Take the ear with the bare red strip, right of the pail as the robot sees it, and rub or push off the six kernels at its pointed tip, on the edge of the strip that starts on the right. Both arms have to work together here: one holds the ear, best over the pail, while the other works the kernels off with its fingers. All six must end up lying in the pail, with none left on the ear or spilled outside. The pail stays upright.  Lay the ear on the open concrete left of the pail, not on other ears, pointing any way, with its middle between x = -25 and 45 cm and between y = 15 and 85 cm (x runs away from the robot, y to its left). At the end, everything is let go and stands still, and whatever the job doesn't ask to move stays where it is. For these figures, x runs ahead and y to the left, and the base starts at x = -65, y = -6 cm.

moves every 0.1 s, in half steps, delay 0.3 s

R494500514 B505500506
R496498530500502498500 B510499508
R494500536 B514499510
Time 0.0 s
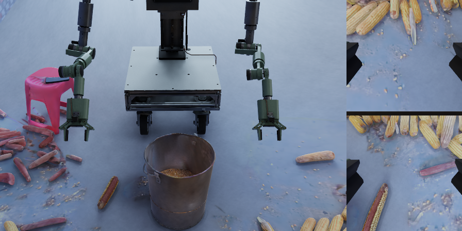C534 R390760576499569427400498499078e386714714 L611771589499569427400497498078e614715728 E500558

R494502536500502500500 B518498509
R496502536 B519498511
R495500536500502498500 B519497512
R495500536 B520497512
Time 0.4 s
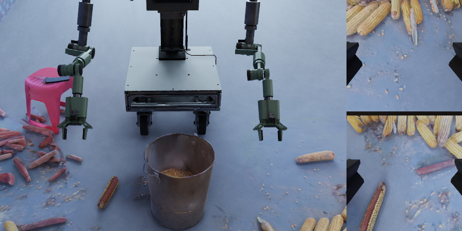C534 R388759578498568427400498500077e384714716 L613771588500569427400497497077e614715727 E500558

R495502536500502498500 B520497512
R493502538500504500500 B520497511
R495502538 B520497512
R496502536500502498500 B519497512
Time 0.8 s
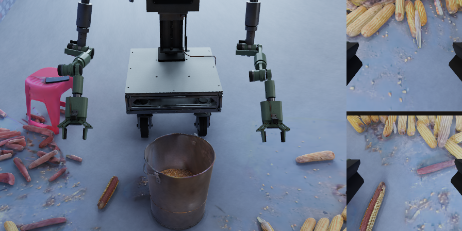C534 R387760578499568427400498500077e384714716 L616771585501569427400497495077e614715725 E500558

R494500536 B519497512
R494500536500502498500 B519497512
R494502536 B519497512
R494500536500504498500 B520497512
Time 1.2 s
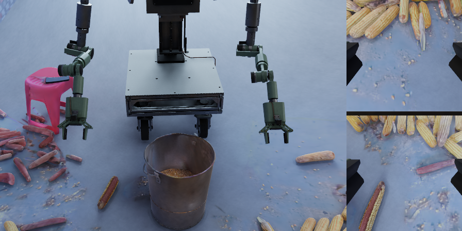C534 R388760578499569427400498500077e383714716 L619771583503569428400497493077e615715722 E500558

R494500536 B520497512
R495502538500502500500 B520497511
R493500538 B519497512
R493500536500502498500 B519497512
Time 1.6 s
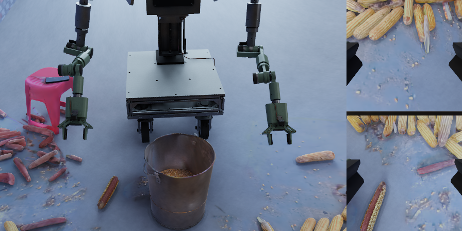C534 R388760578498569427400498500077e382713716 L623771581505569428400497491077e615715720 E500558

R493500535500504498500 B519497512
R494500538 B519497512
R494502538500502498500 B520497512
R492502535 B520497511
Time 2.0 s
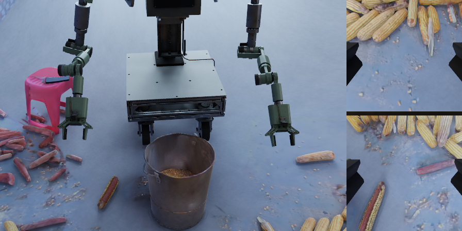C534 R388760578498568427400498500077e381712717 L626771578506569428401497489077e615715717 E500558

R492500535500504498500 B520497511
R492500537 B519497512
R493500537 B519497512
R493500535502502498500 B519497512
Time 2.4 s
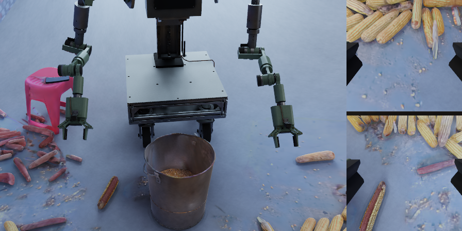C534 R387760578498568427400498500077e381710717 L629771576508569428401497487077e616715715 E500558

R493500535502504500500 B519497512
R493500535 B520497512
R493502537500502498500 B520497512
R492500537500504498500 B520497512
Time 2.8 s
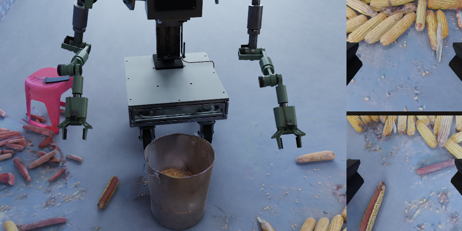C534 R388760578498569428400498500077e380708717 L633771574509569428401497485077e616715712 E500558

R492500537 B520498511
R492500537500502498500 B519498512
R492502537500504498500 B519498512
R492502537 B519498512
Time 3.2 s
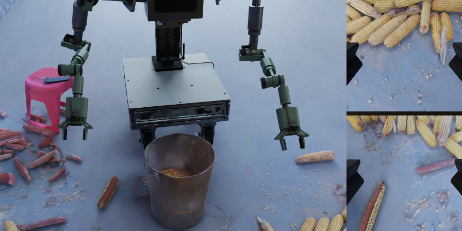C534 R388760578498569428400497500077e380704717 L636771572511569428402497482077e616715710 E500558

R491500537500502498500 B519498512
R493500537500504498500 B520498512
R493500537 B520499512
R491500537500502498500 B520499512
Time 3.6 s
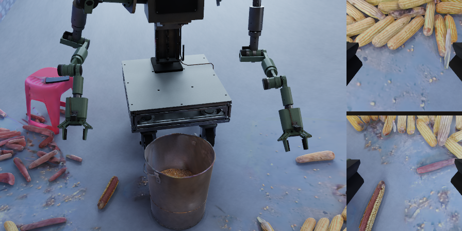C534 R387760578499569428400498500077e379700717 L639771570512569429402497480077e617715708 E500558

R491498535500504498500 B520499511
R493500535 B520499511
R492500537498502500500 B520499512
R492500537500504500500 B520499512
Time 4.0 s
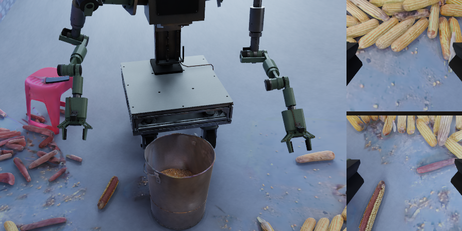C534 R387760578498569428400498500077e379696717 L643771568514569429402497478077e617715705 E500558

R492500537 B519498512
R492500535500502498500 B519498512
R491500537499504498500 B519498512
R491500537 B520499512
